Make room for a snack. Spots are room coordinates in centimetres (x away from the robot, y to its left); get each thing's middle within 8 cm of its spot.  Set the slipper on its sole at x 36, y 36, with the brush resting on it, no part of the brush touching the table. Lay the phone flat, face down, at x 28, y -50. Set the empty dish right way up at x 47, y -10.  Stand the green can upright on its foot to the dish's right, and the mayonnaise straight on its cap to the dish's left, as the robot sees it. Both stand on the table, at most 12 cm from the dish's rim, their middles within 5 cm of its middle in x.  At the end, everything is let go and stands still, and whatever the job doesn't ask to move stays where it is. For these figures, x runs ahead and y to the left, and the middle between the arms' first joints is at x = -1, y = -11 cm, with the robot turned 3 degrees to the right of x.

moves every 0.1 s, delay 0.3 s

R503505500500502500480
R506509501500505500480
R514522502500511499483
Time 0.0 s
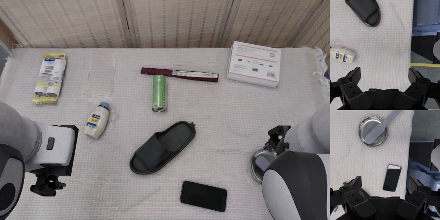C566 R563646276498600496500496400085e565559160 L440645276502600499499499400085e438560159

R522534503500517499492
R521533502500515499500
R523538501499517499500
R525540502500519499500
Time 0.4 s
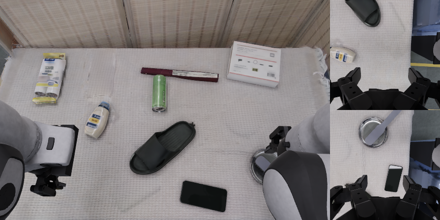C566 R565647276498600497494497400064e564559160 L440645276502600499499499400085e438560159

R523536502500517499500
R525540501499518499500
R527542502499520499500
R524537502499518499500
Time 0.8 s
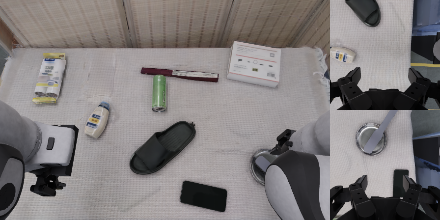C566 R571657278498600498478498402064e562557165 L440645276502600499499499400085e438560159

R526540501499519498500
R527542502499520498500
R524538501499517498500
R526541501499518498500
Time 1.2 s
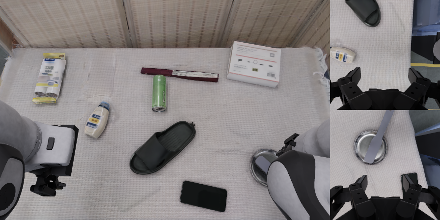C566 R577666279497600499461498408064e561555172 L440645276502600499499499400085e438560159

R527543501499520498500
R525538501499518498500
R522539499498515499500
R518537499498512499500
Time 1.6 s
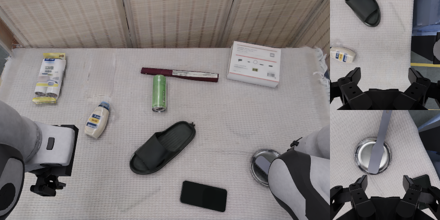C566 R584676280498600500445499417064e562553181 L440645276502600499499499400085e438560159

R516535499499510499500
R513531499499509499500
R511526499499507499500
R508522498499505499500
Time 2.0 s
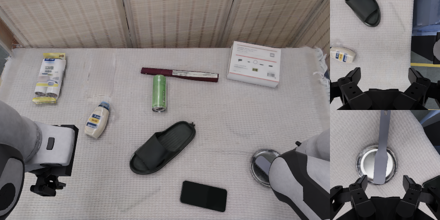C566 R589685281499600501433500426064e564552191 L440645276502600499499499400085e438560159

R506519498499504499500
R505517498499503499500
R505516498
R505516498
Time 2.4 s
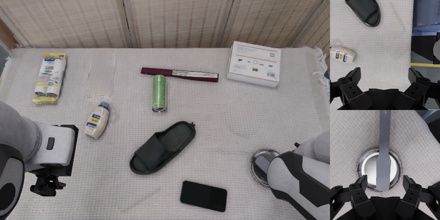C566 R592692282499600501429500430064e566552198 L440645276502600499499499400085e438560159

R505516498
R505514498
R505511497
R504508497
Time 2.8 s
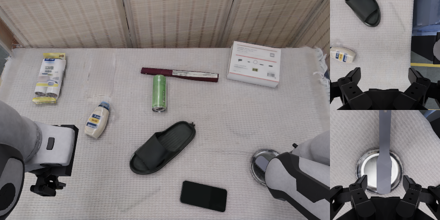C566 R592695282499600501428500431064e567552202 L440645276502600499499499400085e438560159

R504506498
R504505498
R504505498
R504505498
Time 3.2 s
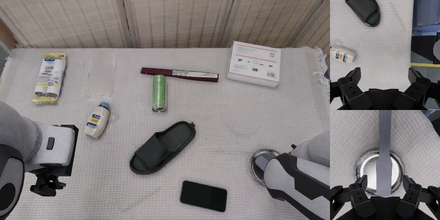C566 R592697282499600500428500431064e568552204 L440645276502600499499499400085e438560159

R503504498
R501503499
hold
hold
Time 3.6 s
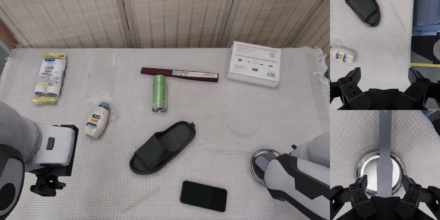C566 R593697281499600500427500431064e568552205 L440645276502600499499499400085e438560159

hold
hold
hold
R500505501
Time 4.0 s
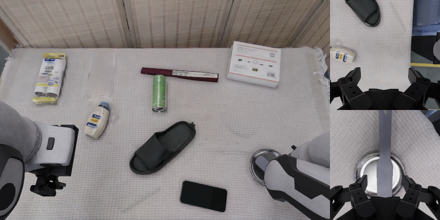C566 R593698281500600500427500432064e568552206 L440645276502600499499499400085e438560159

R500512501
R501525501
R501536500499501500500
R500538499
R500536499
R500524500
R501513502
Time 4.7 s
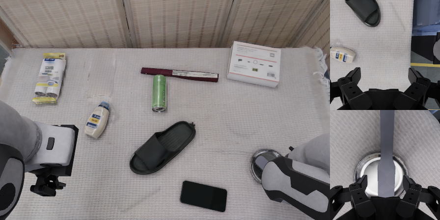C566 R594703282500600501427501432064e570554211 L440645276502600499499499400085e438560159

R501505504
R501501504
R500500503501501500460
R500500502500501500460
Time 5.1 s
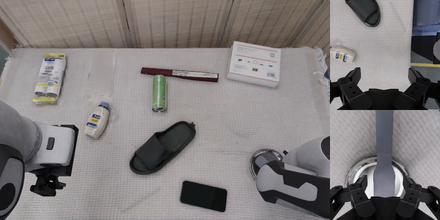C566 R594711281500600499427500432064e572556220 L440645276502600499499499400085e438560159

R500500501500500501460
R499501501500500501460
R499501501500500501460
R499501500500499501463
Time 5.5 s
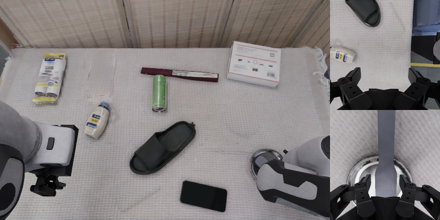C566 R594711281500600500427500432048e572556220 L440645276502600499499499400085e438560159

R499501500500499500463
R499501500500499500463
hold
hold
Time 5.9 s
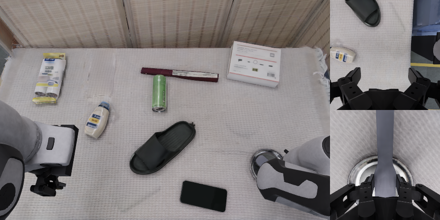C566 R594711282500600500426500433037e572556220 L440645276502600499499499400085e438560159

hold
hold
R499494500
R499487500
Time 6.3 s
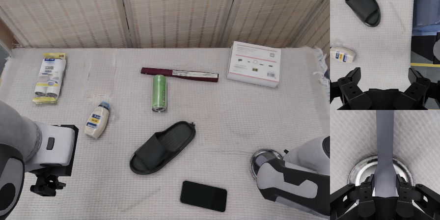C566 R594711281500600500426500432037e572556220 L440645276502600499499499400085e438560159

R499471499
R499455498
R500441497
R501433496
R501439494
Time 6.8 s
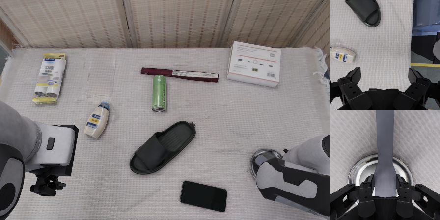C566 R593709282500600500427500432037e572555218 L440645276502600499499499400085e438560159

R501449491
R501466489
R502480489
R502489488
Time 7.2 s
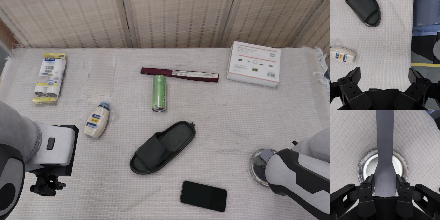C566 R593695284499600501427500432037e568552205 L440645276502600499499499400085e438560159

R502493488
R502494488
R502494489
R502494490
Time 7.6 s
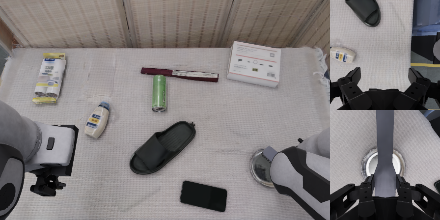C566 R593689284499600502427500432037e566552198 L440645276502600499499499400085e438560159

R502494493
R501495495
R501497498
hold
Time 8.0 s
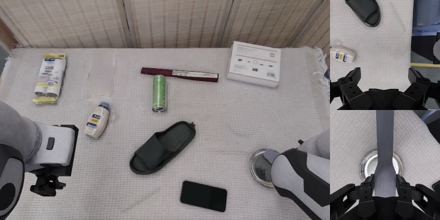C566 R593689282500600500427500432037e566552197 L440645276502600499499499400085e438560159

hold
R501502501
R501502501
R501502501
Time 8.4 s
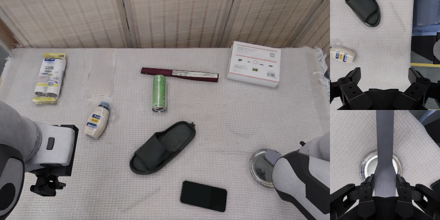C566 R593687281500600500426500432037e565551194 L440645276502600499499499400085e438560159

R501502501
R501502501
R500502501
R500502501
R500502502
R500501502
R500500502
R501500503
R501499503
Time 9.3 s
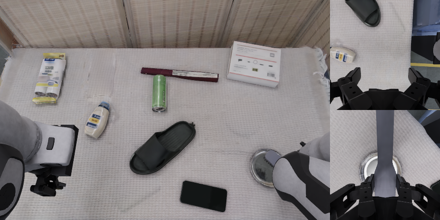C566 R593688281500600500426500433037e565551194 L440645276502600499499499400085e438560159

R501499503
R500499503
R500500502
hold
hold
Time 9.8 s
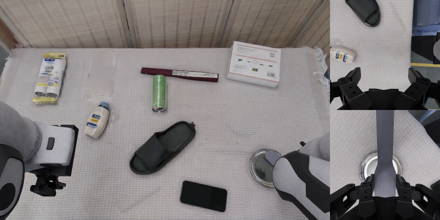C566 R594688281500600500426500433037e565551195 L440645276502600499499499400085e438560159

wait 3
R499490501
R499479501500499500490
R489467505500494500490
R480458507499489500490
R467461511499483500490
R458469514500479500490
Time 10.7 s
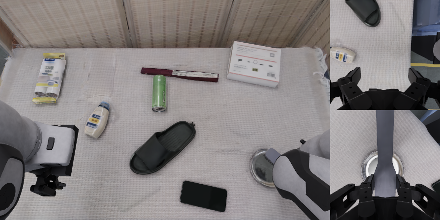C566 R594686282500600500427500432037e565551194 L440645276502600499499499400085e438560159

R462480510499482501490
R460487510499481501490
R460490512498479502490
R466492510498482502490
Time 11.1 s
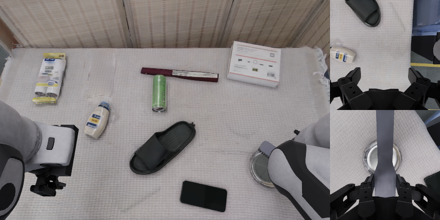C566 R586677287502600501439502421037e563552189 L440645276502600499499499400085e438560159

R462492513498482502490
R459494515497480502490
R464496512497483502490
R461498514497482502490
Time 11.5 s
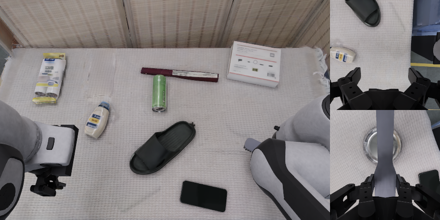C566 R576674291503600502455503411037e562552189 L440645276502600499499499400085e438560159

R459499516497480502490
R465499513497483503490
R462500515497482503490
R460501517497480502490
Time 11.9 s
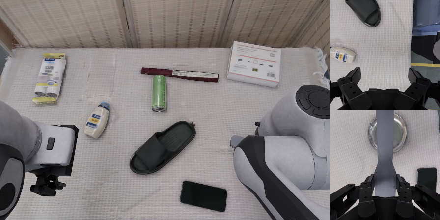C566 R566673296504600503473504404037e562552191 L440645276502600499499499400085e438560159

R465501514497483502490
R462503516497482502490
R460504517497481502490
R466504515497484502490
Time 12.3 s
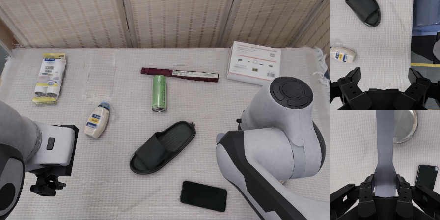C566 R555673301504600503493503400037e562552196 L440645276502600499499499400085e438560159

R463505517497482502490
R461507519497480501490
R466506516498483501490
R464508518498482501490
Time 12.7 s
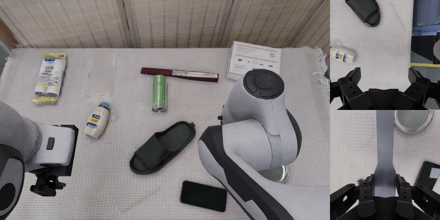C566 R545674305503600502511502401037e561552203 L440645276502600499499499400085e438560159

R463509520498480500490
R468508518499482500490
R466511520499481500490
R464513521499480500490
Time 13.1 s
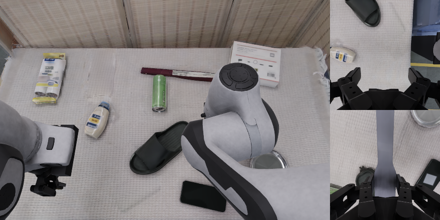C566 R534677309503600502530501404037e559553210 L440645276502600499499499400085e438560159

R468512520500482500490
R468518520500483500490
R469525520500483500490
R478521515500487500490
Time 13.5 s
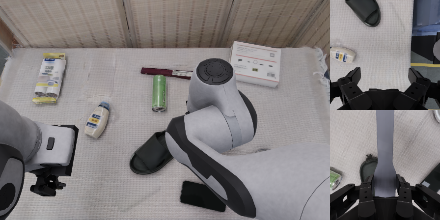C566 R524679314502600501547500412037e557555217 L440645276502600499499499400085e438560159

R485529511500492500490
R492535508500495500490
R496533506500497499490
R497533504
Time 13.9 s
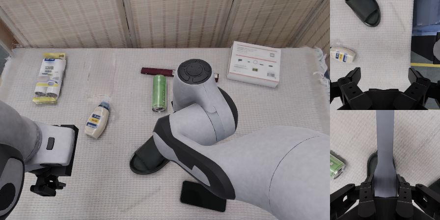C566 R516686318502600502560500420037e554558226 L440645276502600499499499400085e438560159

R498529504
R499525504
R500521504
R500517504
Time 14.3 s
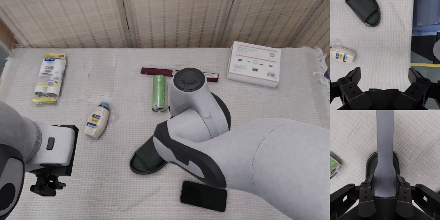C566 R515696318502600501563499423037e553562233 L440645276502600499499499400085e438560159

R500512504
R500509504
R500508504
R500508504
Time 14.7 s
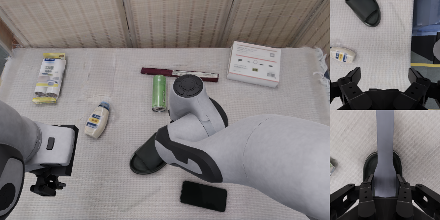C566 R515703318502600501564499423037e552565237 L440645276502600499499499400085e438560159

R500509504
R501508504
R501506504
R501503504
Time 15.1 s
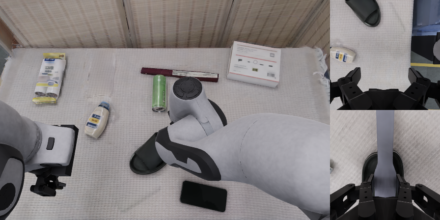C566 R514706318502600501564499423037e552566239 L440645276502600499499499400085e438560159

R501500504
R501499503
R501499503
R500500502
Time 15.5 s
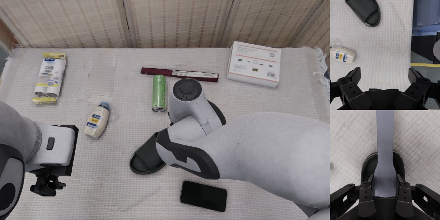C566 R514707318502600501564499423037e552567241 L440645276502600499499499400085e438560159

hold
hold
hold
hold
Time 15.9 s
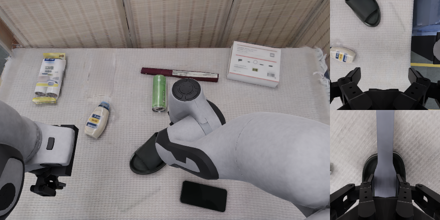C566 R514707319503600502563500422037e551567240 L440645276502600499499499400085e438560159

hold
R500500500500500501517
R500500500500500501517
R500500500500500500517
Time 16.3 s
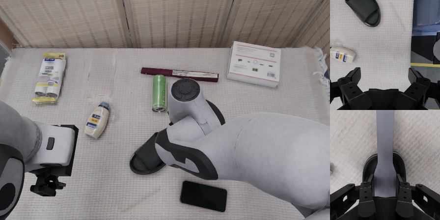C566 R514707319503600502563500422037e551567240 L440645276502600499499499400085e438560159

R501500499500500500511
hold
hold
hold
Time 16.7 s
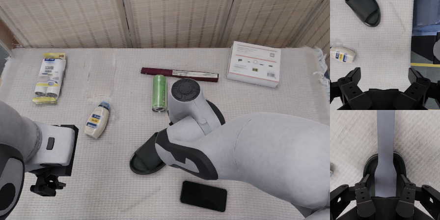C566 R514707319503600502563500422052e551567240 L440645276502600499499499400085e438560159

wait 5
R500491499 L505504504500498500460
R500483499 L510508507500497500460
R503469498499500500500 L520515515500494500460
R506456496498501500500 L530522522499491500460
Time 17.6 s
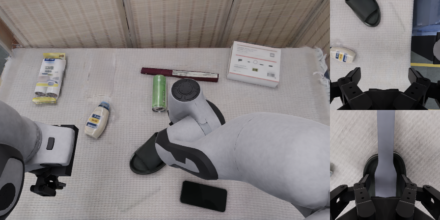C566 R514707319503600502563500422054e551567240 L440645276502600499499499400083e438560159

R508451493497501500500 L534526525499490500465
R516454490496503500500 L537528527498490499475
R524461487494504500500 L538528529498489499484
R530468484493505500500 L538528531498488499494
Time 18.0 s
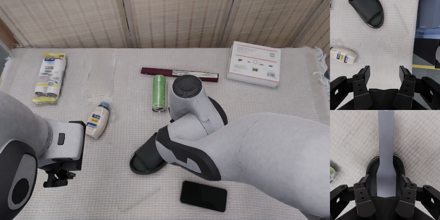C566 R516702321503600503562500421054e552565237 L443648280501600499504499400049e439558163

R523478484494503501500 L530520524499491499500
R527481483494504501500 L530521525499491499500
R530482482493505500500 L532521526499490499500
R537481481492507500500 L536524528499489499500
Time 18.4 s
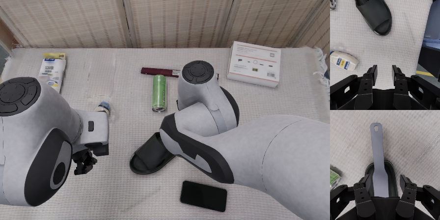C566 R523691321505600500557498418054e555561231 L453656286501600498513498401028e440554174

R528483484493505501500 L530520523499491499500
R529481484493505501500 L532522524499491498500
R530481482493505501500 L533523526499490498500
R535479481493506501500 L537525528499489498500
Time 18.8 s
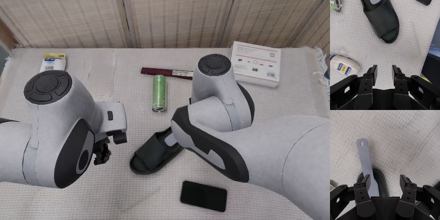C566 R533688319506600496552493415054e557559228 L460661293501600498521498402028e442552185

R526482484494505501500 L531521523499491499500
R527481484494505501470 L532522524498491499500
R528480483493506502470 L533524526499490499500
R533479483492507502473 L536526529499489499500
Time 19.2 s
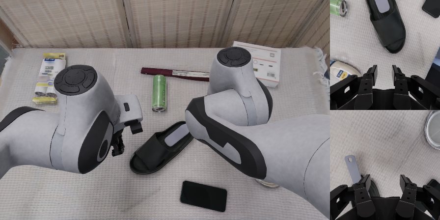C566 R543685318507599491545488412054e559558225 L467667299501600498529497404028e443552196

R524481486494505502482 L529522524499491500500
R524481488494505502491 L529523525499491500500
R523481489494505502500 L530525527500491501500
R526479488493505502500 L534527530500490501500
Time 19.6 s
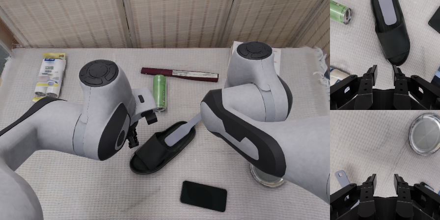C566 R554681315508599486538484409029e561557223 L476673305503600496538495408028e445553207

R519482491494504502500 L528522524500492501500
R513484492495502503500 L526525523500493500500
R507486493496501503500 L523526521500493500500
R503488493496500503500 L521526520500493501500
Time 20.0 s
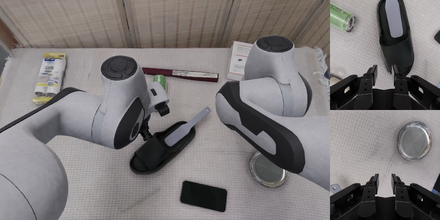C566 R564678313508598481532480407024e563556222 L483679311503600496546495411028e446555217

R501488494497500503500 L519524518500494501500
R500489494497500503500 L517520516500495501500
R499489494497500503500 L513518513501497500500
R497490495497499503500 L509516511
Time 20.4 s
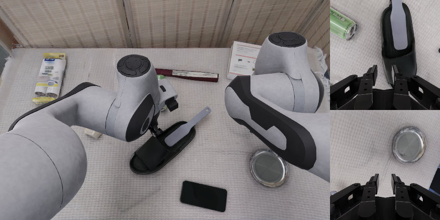C566 R568677313508598479529478407024e564556221 L489685315504600495551494414028e448558226

R496490495497499503500 L506515509
R495491495498499503500 L504514507501498501500
R495491495498499503500 L504513507
R495492496498499503500 L504513507
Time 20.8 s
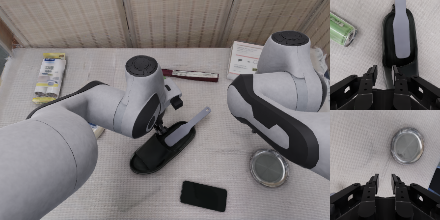C566 R569676313508597479528477407024e564556221 L492690318504600494553493415028e449561232

R496494498 L504512507
R497497499 L504509507
L503507506
L502505506
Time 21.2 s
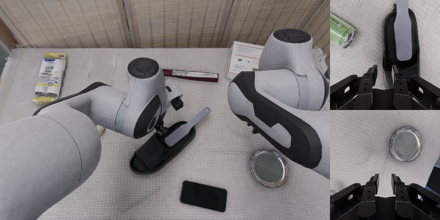C566 R568674312506597477529476407024e564556221 L493693318504600494554493416028e449562234

L502504506
L502503505
L502503505
L502503504
